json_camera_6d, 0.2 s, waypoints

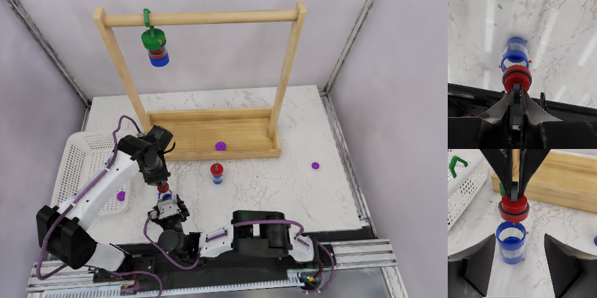R -188 174 877, -31 -79 52, 95 -30 11, 60. L -212 110 870, -7 29 95, 95 -26 15, 7. Camera 965, -1 -50 -87
{"right": {"position": [-0.188, 0.174, 0.877], "rotation": [-0.068, -0.531, -0.845, 0.947, -0.301, 0.113], "gripper": 0.060}, "left": {"position": [-0.212, 0.110, 0.870], "rotation": [-0.290, -0.921, 0.262, 0.955, -0.258, 0.149], "gripper": 0.007}}

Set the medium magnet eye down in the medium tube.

{"right": {"position": [-0.199, 0.157, 0.879], "rotation": [-0.078, -0.530, -0.845, 0.943, -0.314, 0.110], "gripper": 0.060}, "left": {"position": [-0.212, 0.110, 0.869], "rotation": [-0.289, -0.920, 0.263, 0.955, -0.259, 0.143], "gripper": 0.000}}
